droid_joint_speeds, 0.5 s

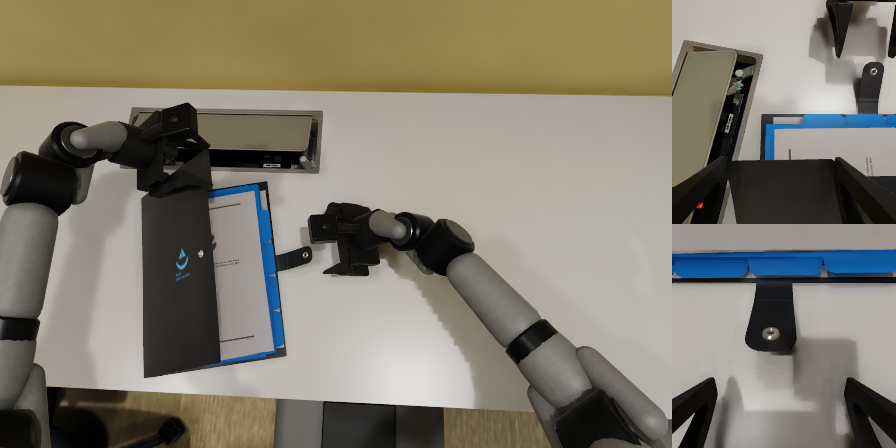R joints -27 18 -45 -77 -6 7 -62, 451 72 28, -14 70 -70, 98 20 0, 79. L joints -27 45 -10 -86 0 12 -84, 542 261 172, 12 -62 -77, -98 -19 0, 66. Camera 259 10 801, 29 6 -95, 5 -100 -5

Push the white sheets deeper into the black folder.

[0.00, 0.00, 0.01, 0.00, 0.00, -0.02, 0.00, 0.32, -0.05, -0.06, -0.16, -0.04, -0.20, 0.13, 0.08, 0.39]
